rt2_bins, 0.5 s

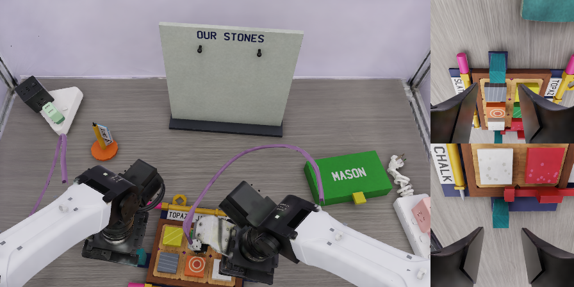R 209 -81 78, 5 27 -96, 99 -14 1, 47. L 241 161 80, 3 21 -98, 99 -12 0, 49. Camera -11 2 861, 54 -1 -84, -1 -100 1

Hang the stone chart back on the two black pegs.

0 127 129 109 128 130 128 115 127 128 109 128 128 128 113
